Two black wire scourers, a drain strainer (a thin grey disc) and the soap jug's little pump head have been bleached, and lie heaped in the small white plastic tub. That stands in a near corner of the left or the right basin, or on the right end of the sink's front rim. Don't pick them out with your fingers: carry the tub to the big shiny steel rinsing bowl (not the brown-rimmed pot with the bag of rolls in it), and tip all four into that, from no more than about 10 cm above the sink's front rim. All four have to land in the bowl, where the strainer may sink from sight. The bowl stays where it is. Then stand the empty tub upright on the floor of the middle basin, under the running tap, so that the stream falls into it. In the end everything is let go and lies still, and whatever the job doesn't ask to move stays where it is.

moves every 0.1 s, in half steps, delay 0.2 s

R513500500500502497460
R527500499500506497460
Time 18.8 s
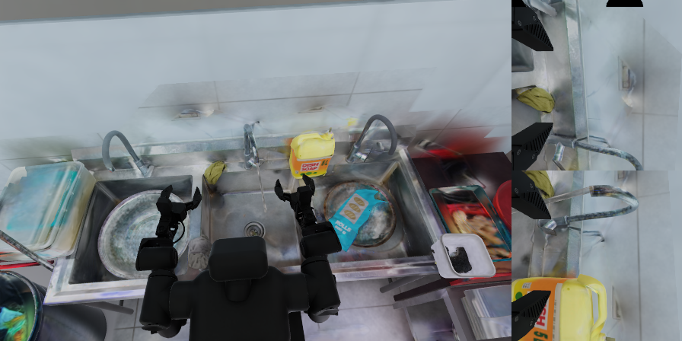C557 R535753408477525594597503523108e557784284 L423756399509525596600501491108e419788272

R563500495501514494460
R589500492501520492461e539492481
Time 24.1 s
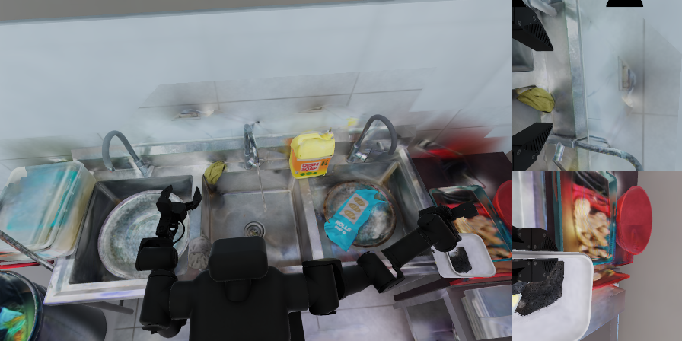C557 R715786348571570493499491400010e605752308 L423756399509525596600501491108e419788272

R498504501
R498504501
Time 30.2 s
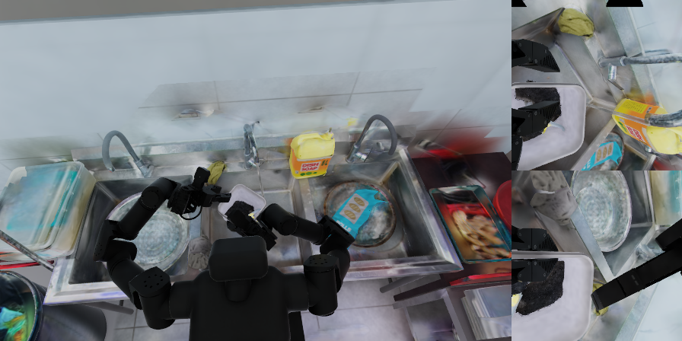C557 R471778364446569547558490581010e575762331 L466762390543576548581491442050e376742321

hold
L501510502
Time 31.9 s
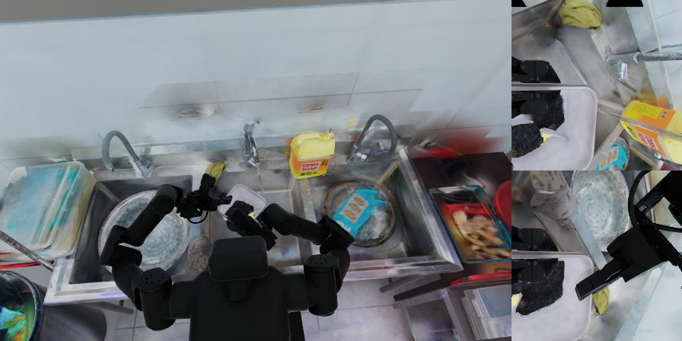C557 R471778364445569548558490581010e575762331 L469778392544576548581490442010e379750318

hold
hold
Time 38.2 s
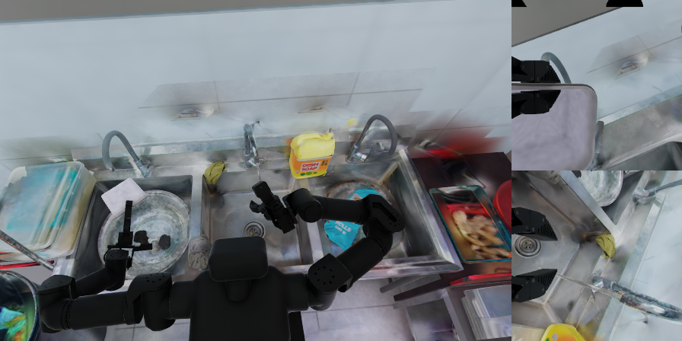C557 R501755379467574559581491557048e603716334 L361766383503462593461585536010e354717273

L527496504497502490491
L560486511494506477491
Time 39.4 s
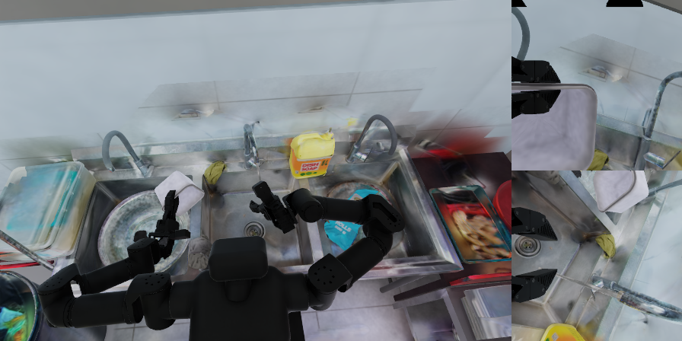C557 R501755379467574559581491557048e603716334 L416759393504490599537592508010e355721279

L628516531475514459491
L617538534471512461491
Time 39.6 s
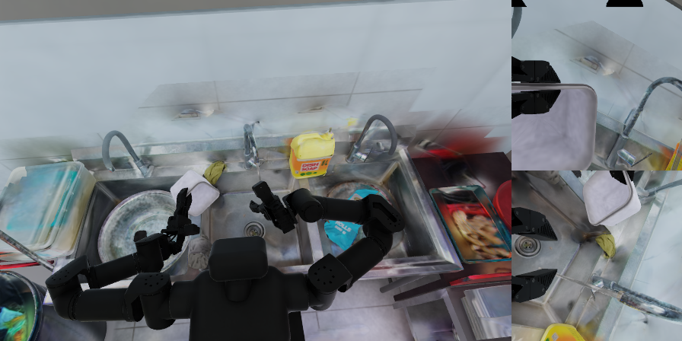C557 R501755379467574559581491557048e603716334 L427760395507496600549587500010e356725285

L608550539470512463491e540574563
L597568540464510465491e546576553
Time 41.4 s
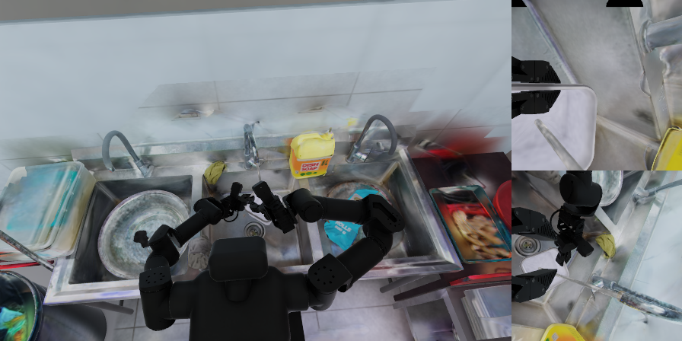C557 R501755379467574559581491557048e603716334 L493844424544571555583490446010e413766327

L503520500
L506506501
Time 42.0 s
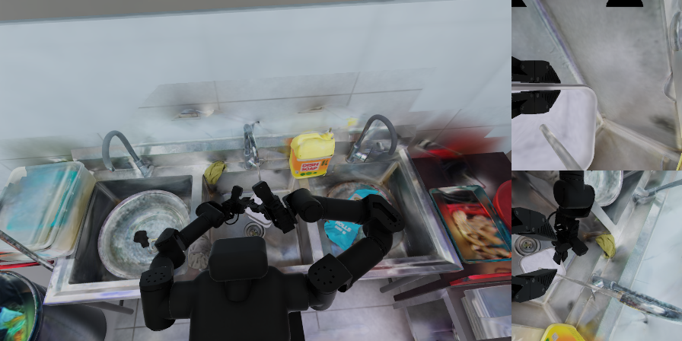C557 R501755379467574559581491557048e603716334 L493850424544571555584489447010e416768326

L507496499
L504498499
L504498499
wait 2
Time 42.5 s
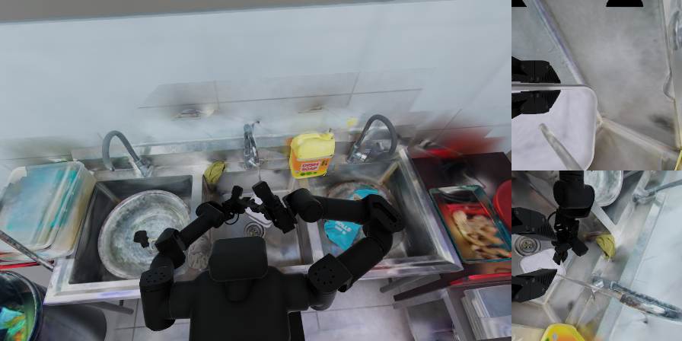C557 R501755379467574559581491557048e603716334 L493850424544571555584489446010e416768326

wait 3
L500500500500500500540
L500500500500500500540
L498500501500500500534
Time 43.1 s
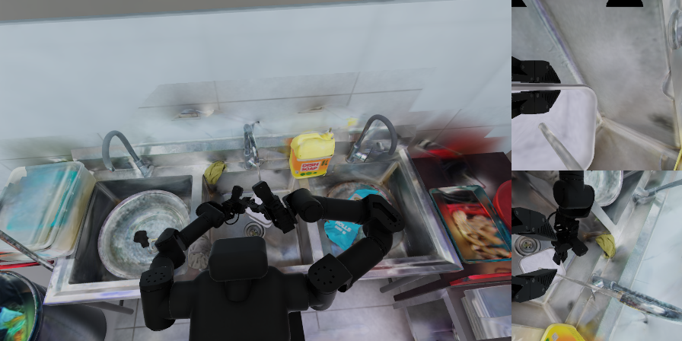C557 R501755379467574559581491557048e603716334 L493850424544571555584489446015e416768326

L497500500500500500515
L497502500
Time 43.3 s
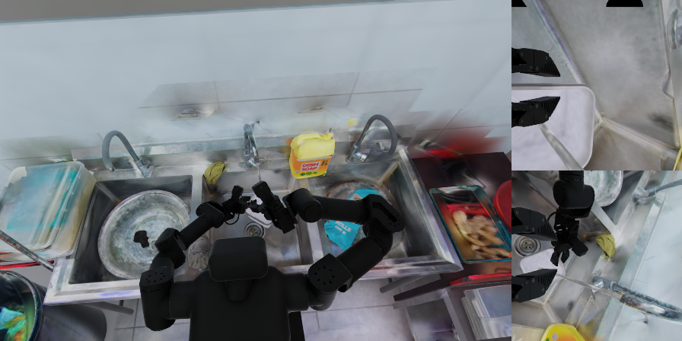C557 R501755379467574559581491557048e603716334 L494850424545571555584489446045e416768326

hold
hold
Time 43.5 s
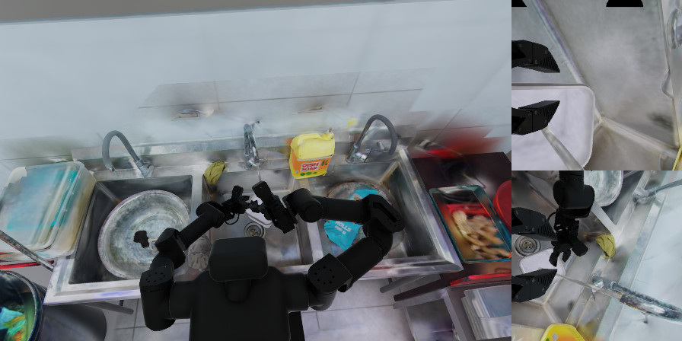C557 R501755379467574559581491557048e603716334 L494849424545571555583489446048e416768326

hold
L495484494
L492466491
L489436486
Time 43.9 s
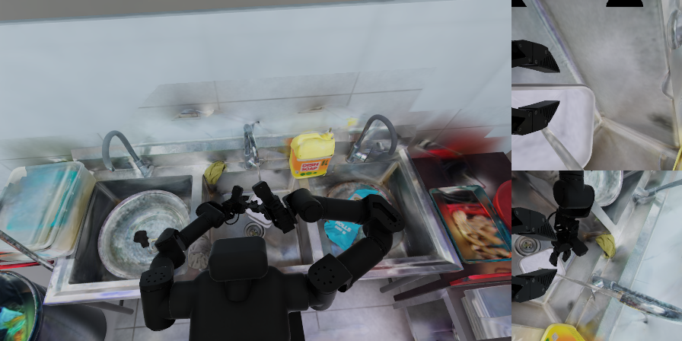C557 R501755379467574559581491557048e603716334 L493849423544571555584489446048e415768326

L486416480
L482408478
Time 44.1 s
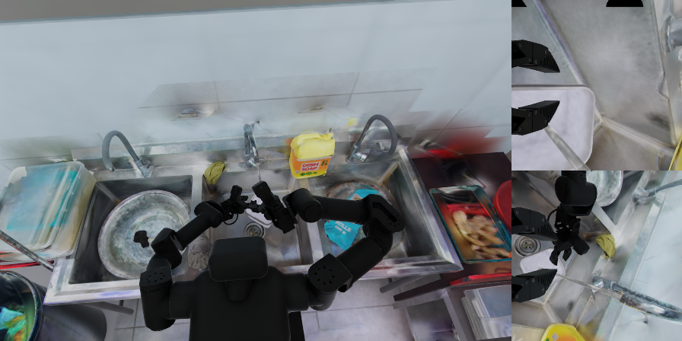C557 R501755379467574559581491557048e603716334 L491844421544572554584489447048e410767325

L484408474
L480408472
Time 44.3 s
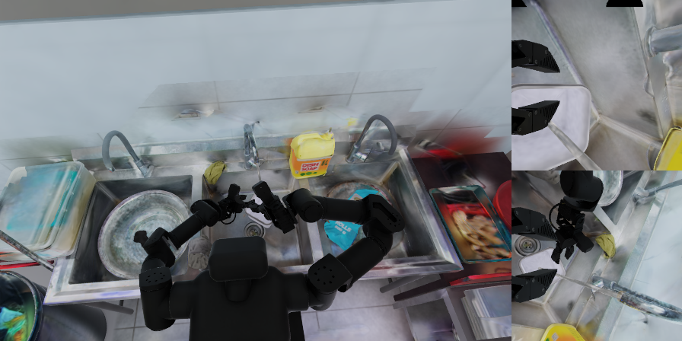C557 R501755379467574559581491557048e603716334 L489836419544572554584489447048e404765324

L479410471
L480420475e464494480
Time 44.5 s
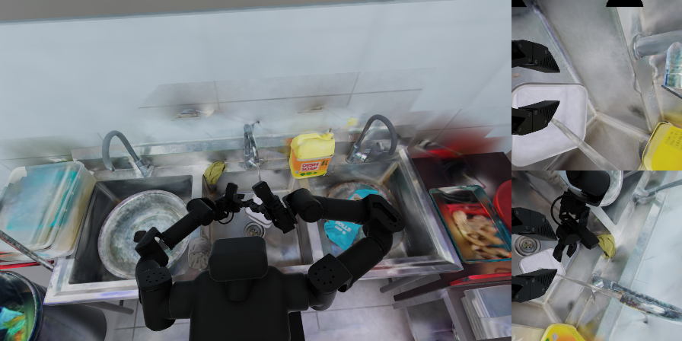C557 R501755379467574559581491557048e603716334 L487827416544572554584489447048e398763322

L482428478e473496483
L487450484
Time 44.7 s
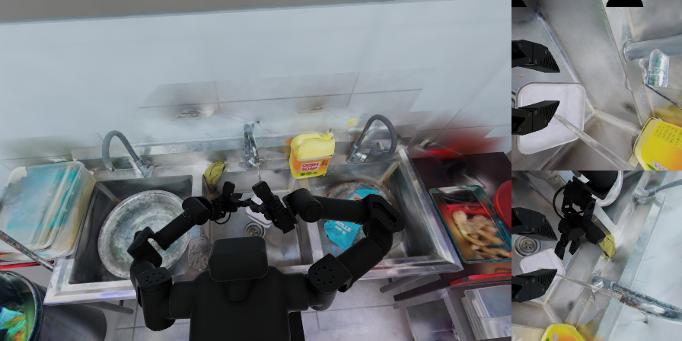C557 R501755379467574559581491557048e603716334 L484819413544571554584490446048e394762320

L491468492
L496486495
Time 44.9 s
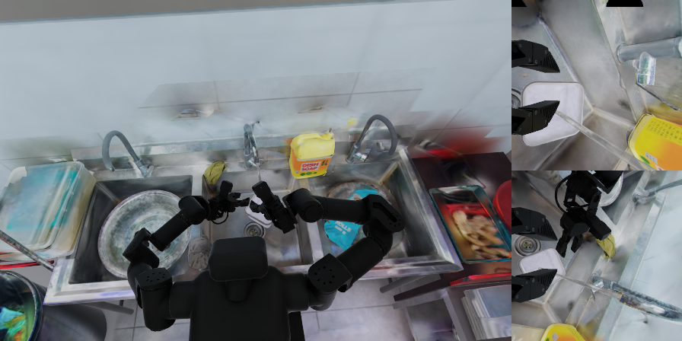C557 R501755379467574559581491557048e603716334 L483814411544571555584489446048e391762319

L499494498
hold
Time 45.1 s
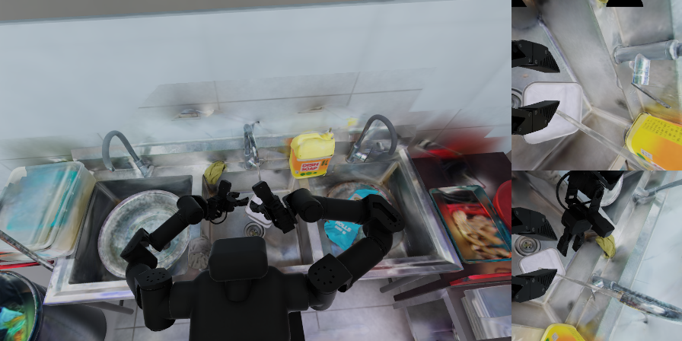C557 R501755379467574559581491557048e603716334 L482812410545571555584489446048e391761319

hold
L498496501
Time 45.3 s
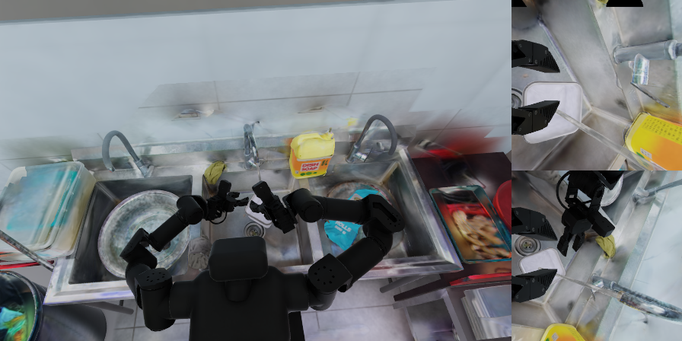C557 R501755379467574559581491557048e603716334 L482812410545571555584489446048e390761319

L498496501
hold
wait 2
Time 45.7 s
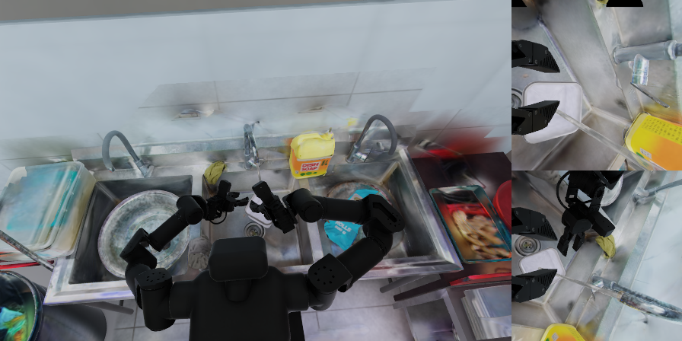C557 R501755379467574559581491557048e603716334 L482812410545571555584489446048e390761319

hold
hold
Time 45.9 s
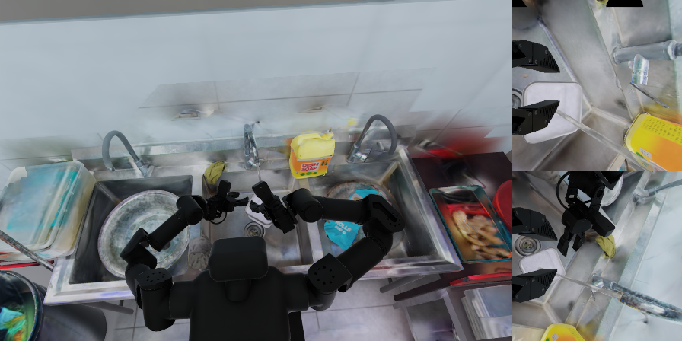C557 R501755379467574559581491557048e603716334 L482812410545571555584489446048e390761319

hold
hold
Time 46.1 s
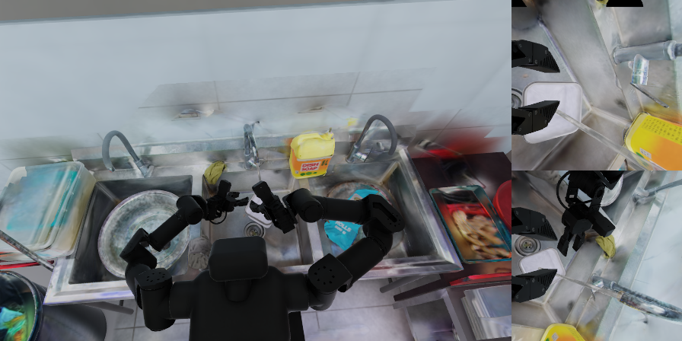C557 R501755379467574559581491557048e603716334 L482812410545571555584489446048e390761319

hold
hold
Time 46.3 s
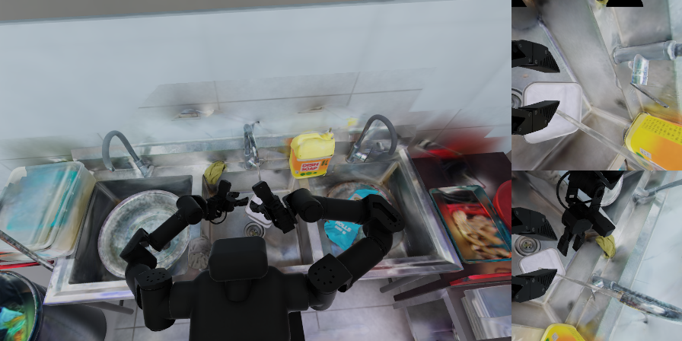C557 R501755379467574559581491557048e603716334 L482812410545571555584489446048e390761319

hold
hold
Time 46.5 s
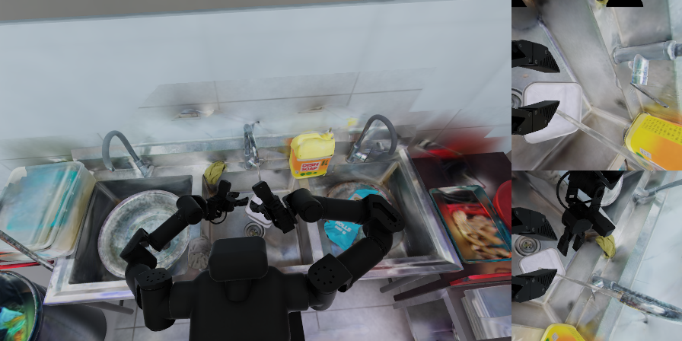C557 R501755379467574559581491557048e603716334 L482812410545571555584489446048e390761319

hold
hold
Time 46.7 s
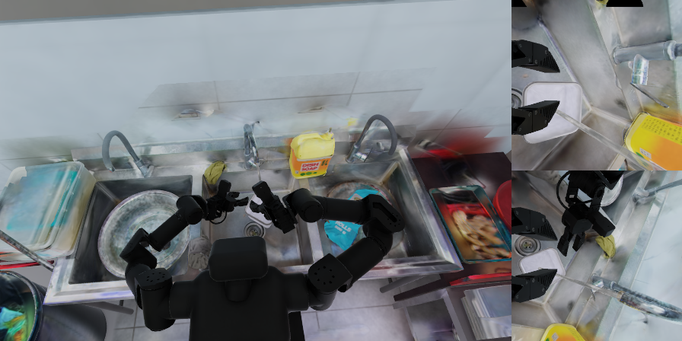C557 R501755379467574559581491557048e603716334 L482812410545571555584489446048e390761319

done
